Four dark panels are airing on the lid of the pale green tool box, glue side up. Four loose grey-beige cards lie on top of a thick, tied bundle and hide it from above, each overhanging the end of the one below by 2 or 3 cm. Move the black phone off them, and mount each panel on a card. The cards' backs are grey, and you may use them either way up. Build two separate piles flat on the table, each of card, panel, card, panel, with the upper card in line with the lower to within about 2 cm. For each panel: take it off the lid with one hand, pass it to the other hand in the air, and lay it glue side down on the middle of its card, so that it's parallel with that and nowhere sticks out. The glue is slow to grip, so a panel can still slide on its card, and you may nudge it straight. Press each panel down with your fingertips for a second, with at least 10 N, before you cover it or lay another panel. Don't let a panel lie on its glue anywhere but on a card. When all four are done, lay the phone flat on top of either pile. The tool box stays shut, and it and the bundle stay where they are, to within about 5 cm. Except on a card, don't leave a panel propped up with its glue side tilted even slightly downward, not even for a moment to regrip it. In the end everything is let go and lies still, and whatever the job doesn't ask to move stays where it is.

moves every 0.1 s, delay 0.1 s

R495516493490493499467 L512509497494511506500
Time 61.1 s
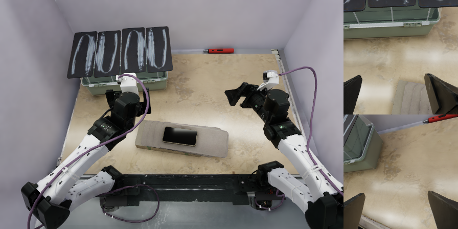C561 R555680374465521591587544523093 L454677363494539592600503506093

R490532485481486498467 L525518493489522511500
R487551470467476500476 L540530487482538519500
R487560458458469502500 L550536481478550524500
R493558449454466509500 L555537476476559527500
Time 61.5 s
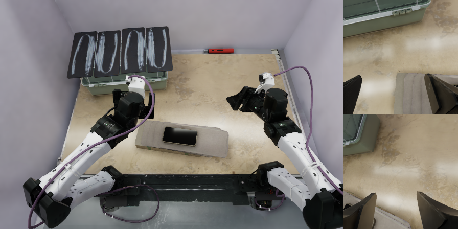C561 R554691370457539582585547522060 L460684362506550586598513486093

R497553442452466515500 L557532474477563526500
R500543439456471526500 L556528474479566523500
R501532438461476534500 L554528473479567522500
R497518443470485539500 L550529474479566518500
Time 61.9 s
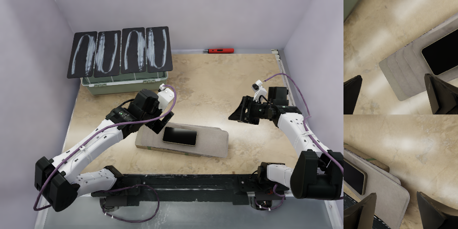C561 R558713357437565542574566510060 L474697355530576558569525432093

R495509450476492541500 L547529475479565516500
R489500457484497538500 L541526478481557511500
R486494462488500535500 L537523480483550507500
R486487475495500525500 L531517482486540504500
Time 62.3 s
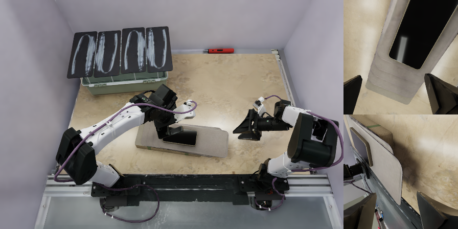C561 R560722344416550521550586492060 L486709350536591518517513402093

R488483487499501518500 L526512484488533501500
R492483496501501512500 L518504487492522499500
R493485498501502509500 L512498491495514498500
R494486498499502508500 L507493493497508497500
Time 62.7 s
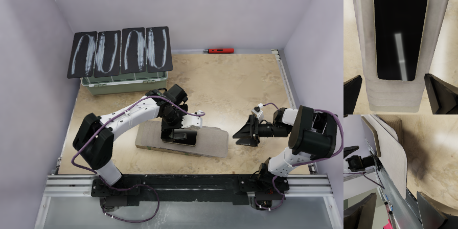C561 R558721339411541519540591491060 L492715347534594498490502400093

R495487498498502508500 L507492496498506497500
R495488498498502507500 L507492496498504497500
R497491499499501505500 L507492497498504497500
R499495500499501503500 L506494497499503498500
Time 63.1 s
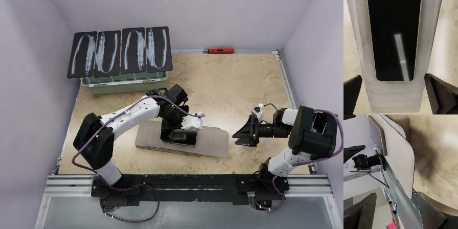C561 R556719339409536520535593490060 L493714346535594495485501401093

R500498500 L504497497
L501500497
hold
hold
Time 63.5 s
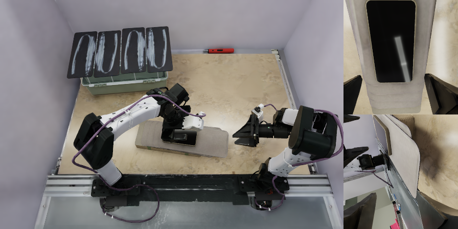C561 R556718339408534521532594489060 L494713345536593493483500402093

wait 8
L504508501
L508516501
L511522500
L511527499
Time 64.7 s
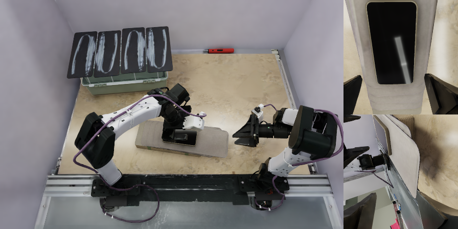C561 R556718339408534520532594489060 L495714345536593493482500402093

L508528497
L506528497
L505526497
L505524497
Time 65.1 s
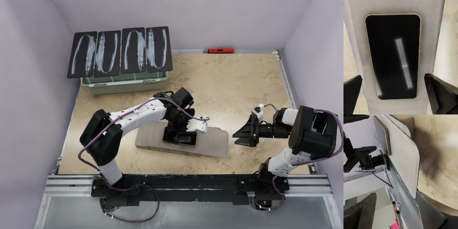C561 R556718339408534521532594489060 L499720345537593493481500402093

L501519497
L499514497
L496511498
L495510497
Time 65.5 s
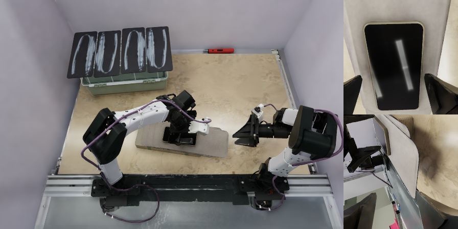C561 R556718339408534520533594489060 L501723345538592493481501402093

L494510496499498502500
L494510496499498503500
L494508496
L497504499
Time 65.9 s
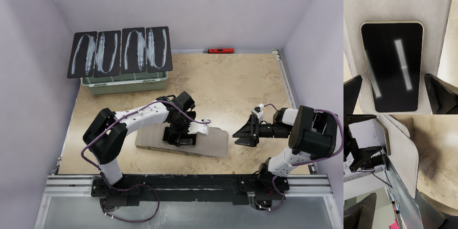C561 R556718339408534520533594489060 L500725344537593493482500402093

L499502500
hold
hold
hold
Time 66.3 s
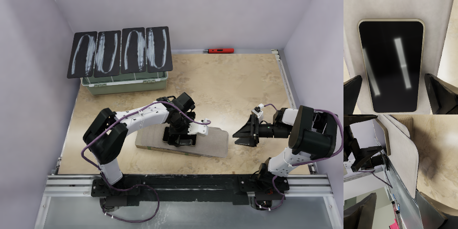C561 R556718339408534520533594489060 L500726344536593494483500401093

hold
L500500499500500499460
L500500499500500499460
L500499500500500499460
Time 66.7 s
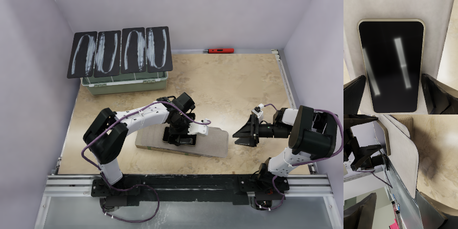C561 R556718339408534520533594489060 L500726344536593494483500401083

L500499500500500500460
L500499499500500500460
L500499499500500500460
hold
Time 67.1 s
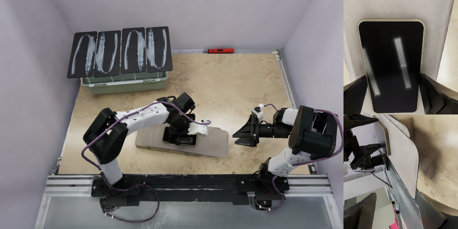C561 R556718339408534520533594489060 L500726344536593494483500401075

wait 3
L498487499
L496475499499498500490
L483465502497490499490
L473454506495481498490
L454452517497467495490
L440454528498456493490
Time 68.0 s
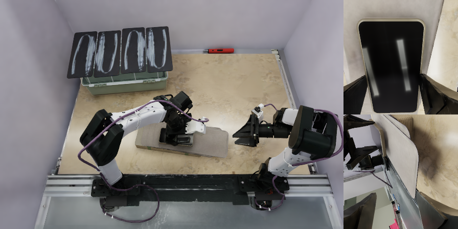C561 R556718339408534520533594489060 L494722343534594493492495400075

L426464531500447493490
L416478526500443495490
R499509501 L412490523501441498490
R499518501 L411494525503439501490
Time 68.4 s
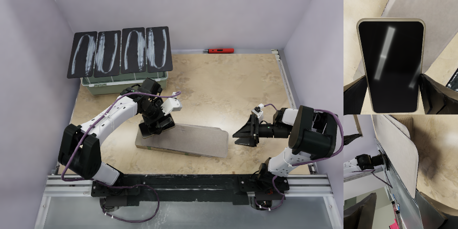C561 R556718339408534520533594489060 L471713353537592513543495410075

R495523501500498500500 L411497528506437502490
R491523498500496500500 L411500530508435503490
R484517496501493500500 L413506527507435503490
R479512494501490500500 L416510524507436503490
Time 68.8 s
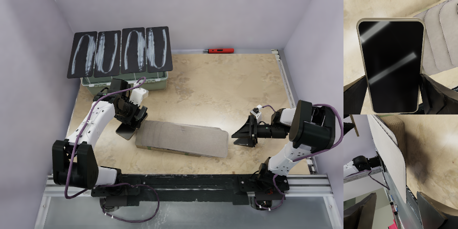C561 R556723340408535519533594489060 L444715358519593531588497453075

R476507494501488501500 L429518519505446502490
R476505494500489501500 L441525515503455502490
R483503496500493501500 L460531513502469501490
R490500499500496501500 L473533512503479501490
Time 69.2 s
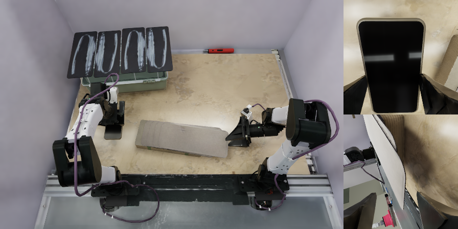C561 R550726339407536509535593493060 L425721360500594535600499500075

R496499500 L483530512504488501490
R497499499 L488526513505492502490
R497499499 L489521514506495502490
R497498499 L489517515506496503490
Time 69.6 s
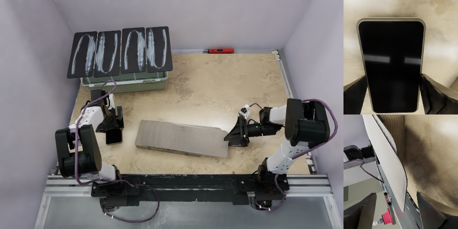C561 R549726339407536507536593493060 L422734358497595531599498516075

R497498499 L489509515506497503490
R497498499 L489502515506497503490
R498498500 L490498513505498503490
L490497510504498503490
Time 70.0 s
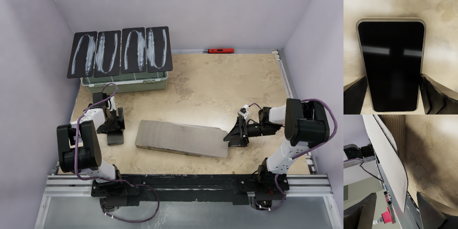C561 R548727339407536506536593494060 L421738359496594533599498517076

L491497509503498502490
L491497508503498502490
L492497507503498502490
L493497506503498502490
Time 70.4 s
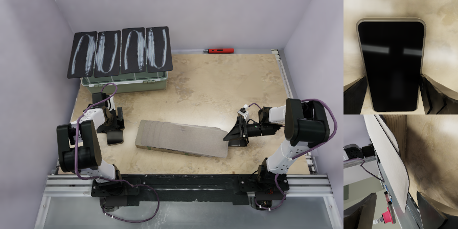C561 R548726339407535506535594494060 L420738360495594534598499518076

L496497505
L498497504
L499498502
L500498502
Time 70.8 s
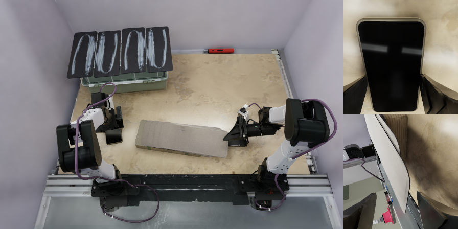C561 R548726339406535506535594494060 L419738361493593536598500519076

L500498502
L500498502
L499498502
L499498502
L500498502
L500498502
L500498502
L500498502
R500500500500500500460 L500498502500500500518
R500500500500500500460 L500498502500500500518
R500500500500500500460 L500498502500500500517
R500500500500500500478
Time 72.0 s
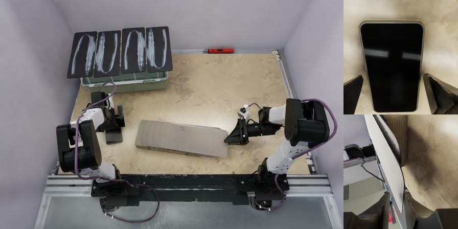C561 R548726339406535506535594494020 L419737363493593537598500519091

R500501500500500500482 L501503495
R500501500500500500495 L502503494
R501502499500500499495 L502503494
R501502499500500499495 L501503494
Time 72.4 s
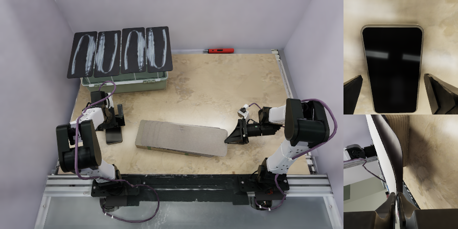C561 R548726339406534506533594494006 L419737363493592538598500519092

R501502499 L501503495
R501502499 L501503495
R501502499 L501490494
R501502499 L502477493497501499500
R498487499500500502495 L501462504504504504500
R496472499499500505495 L500450518512508508500
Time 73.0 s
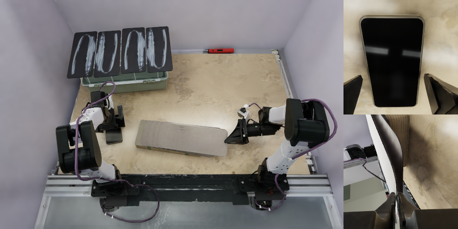C561 R548726339406534506533594494006 L419735361493594534598500519092

R494454498498501508495 L508446534525518517500
R492439498496501510495 L517446545533527525500
R494435500493505510496 L533445553539536533500
R497436501489508509496 L541446554543540539500
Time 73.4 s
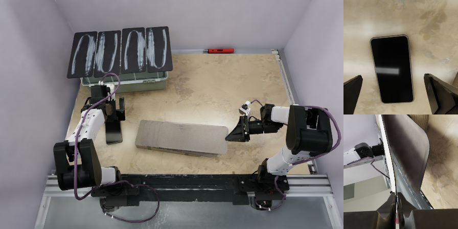C561 R547715339405530507530595495004 L422719369489582556599511504092

R507451504485519508497 L550445551543540544500
R517463509482528508498 L555441549544539547500
R530479516484538506498 L561435546543535550500
R536491520487542505498 L565432541543532551500
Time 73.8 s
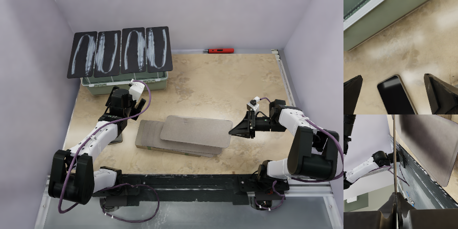C561 R548704340406529518527595487003 L438711379495557582586544475092

R542495529494542500498 L568438535540527552500
R545495537499540494498 L568444527538523553500
R549490545503539490498 L562453521535517547500
R552488548505538488498 L558458517532513542500
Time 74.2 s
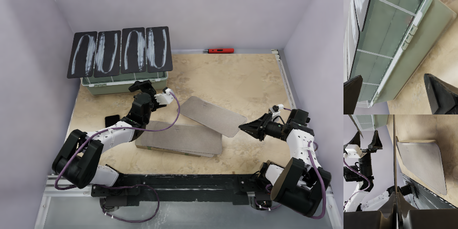C561 R561701346425532558518594471003 L463698390511525596538588472092

R553486551505538490498 L546460516528508532500
R554485553505539491498 L538459515526505524500
R544491551503534496498 L524460511521503513500
R535495548502530499498 L513467506516501506500
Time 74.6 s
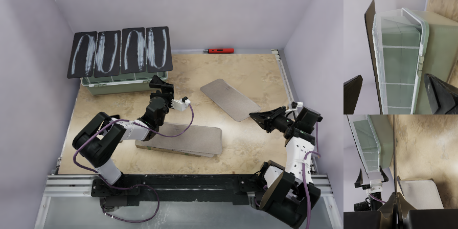C561 R575698359452537580518593468003 L477695395518512598502599488092

R521504540500522502498 L507474501511500501500
R510510534499516504498 L506479501508500499500
R508508524499512503498 L506483500506500498500
R508500517502509501498 L507485500506501498500
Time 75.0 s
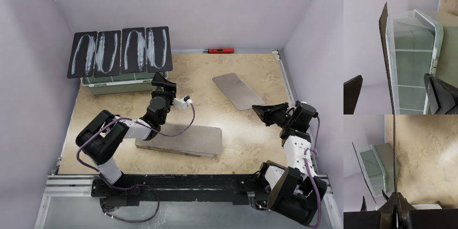C561 R579701367466539586511592463003 L478691396517506598497600494092

R509491512505507499498 L506487500505501498500
R508488510507504497498 L504492500503501498500
R506490508506503497498 L501498501
R505491507506502497498
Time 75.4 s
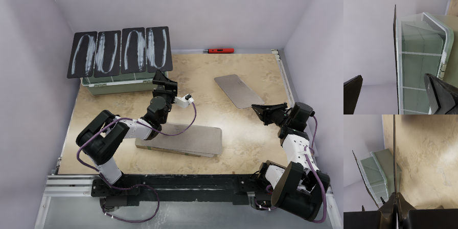C561 R580703370470541586506591459003 L480687396518501598499600499092

R504492506505502498498 L500503500
R502494504504501499498 L500503500
R501497502
hold
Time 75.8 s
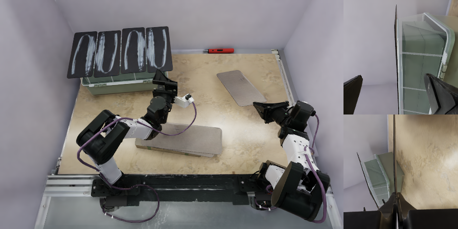C561 R581701371473538588507593463003 L480687396518500598499600500092

hold
R499502499
R499502499
R499502499
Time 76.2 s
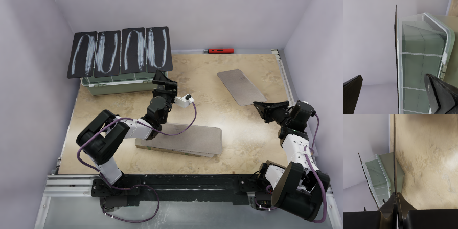C561 R581701372473537589507593463003 L480687396518500598499600500092

hold
hold
R499508498 L499502508500500501460
R499515497 L498501516500500501460
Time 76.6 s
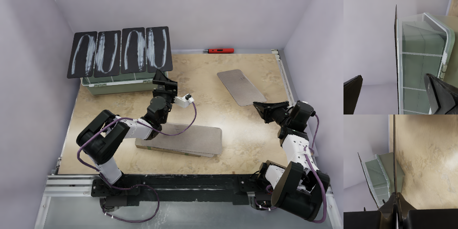C561 R581701372473537589507593463003 L480687396518500598499600500087

R499521496499500500498 L498501524500500501467
R500521498 L497499530500500500493
R501516500 L496498531
R501512502 L497499530
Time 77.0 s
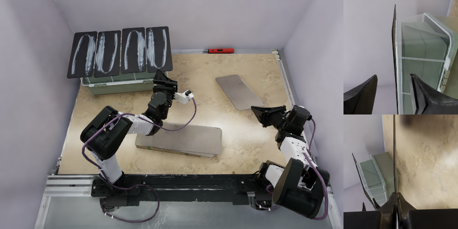C561 R580708370472539588506592461003 L479687402517501599499600500048

R501510502503501498498 L498500527
R502509503503501498498 L499501525
R502505503 L500501517
R503502503 L500501511
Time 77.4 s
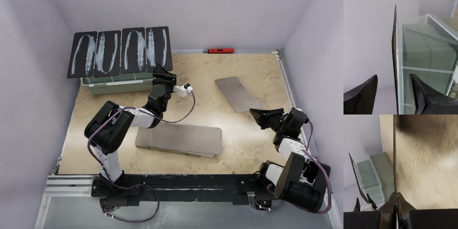C561 R580712369472538588506592462003 L478687409516500599499600500048

R502500502 L500501505
R502500502 L500500504
R502501501 L499500504
R501501501 L499500504
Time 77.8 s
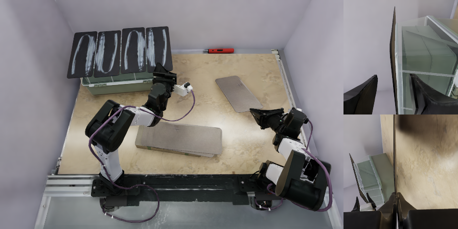C561 R580712370473537589507593463003 L479688411517501598498600499048

L499500504
L499500502
hold
hold
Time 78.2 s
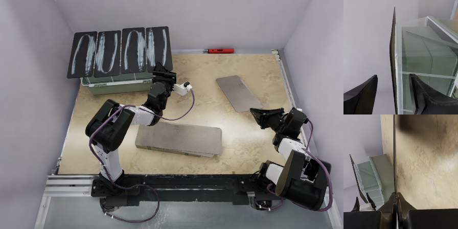C561 R580712370474537589507593463003 L479688412518501598499600499048

hold
hold
hold
R500511501493500499540 L499500500500500500460
R500522503487500498540 L499500500500500500460
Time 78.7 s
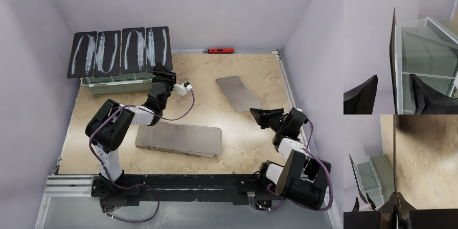C561 R580712370474538589507593463005 L479688412518501598499600499042

R501532503480500497540 L499500500500500500464
R503535505476501495540 L500500500500500500491
R504530505477501493540
R503527504477500493537
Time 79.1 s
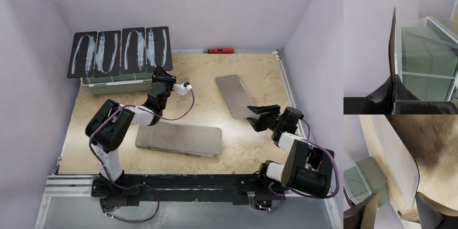C561 R579721371474553581508585447067 L478688412518501598499600499002

R504522497481500494514 L502488497500501499500
R505518491483500495508 L503477495500501497500
R506511482488500496500 L513464491500505482499
R506504477492499497500 L522452486501508468499
